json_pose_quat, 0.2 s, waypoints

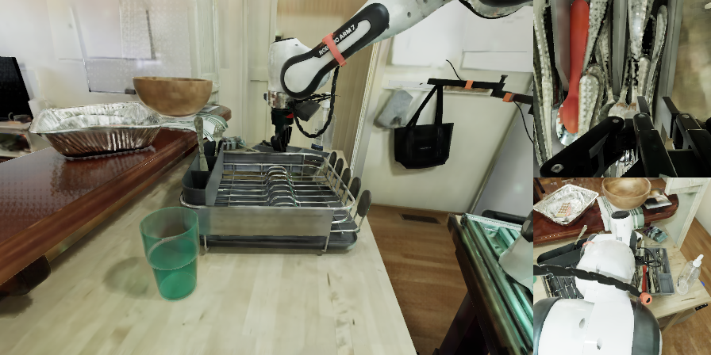R 666 -139 83, -2 -12 -99, 0 99 -12, 15. Camera 397 638 374, 35 -84 -42, -92 -40 4
{"arm": {"position": [0.666, -0.139, 0.083], "rotation": [0.011, 0.001, -0.998, 0.058], "gripper": 0.015}}

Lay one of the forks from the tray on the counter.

{"arm": {"position": [0.675, -0.144, 0.084], "rotation": [0.003, 0.007, -0.999, 0.054]}}
